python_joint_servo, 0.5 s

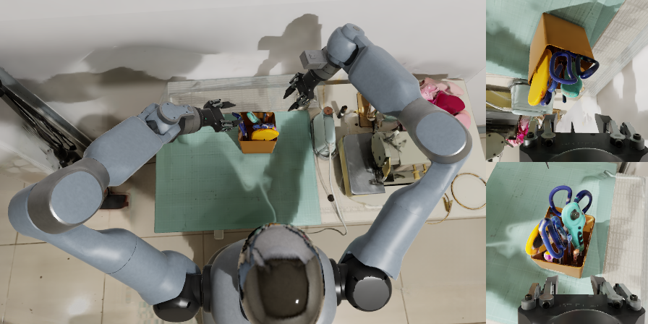R joints -123 -59 81 68 60 -5 -72, 553 -111 216, -11 43 -90, 98 21 -2, 46. L joints 88 63 -42 -112 69 8 -25, 503 56 269, 37 -66 -65, 91 40 11, 54. Camera 37 49 1267, 29 0 -96, -5 -100 -1
right.servo_j([-2.148, -1.025, 1.410, 1.187, 1.044, -0.094, -1.264])
right.gripper.move(0.046)
left.servo_j([1.528, 1.091, -0.726, -1.949, 1.209, 0.136, -0.434])
left.gripper.move(0.054)

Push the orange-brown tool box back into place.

right.servo_j([-2.312, -0.998, 1.385, 1.108, 1.097, 0.132, -1.217])
right.gripper.move(0.067)
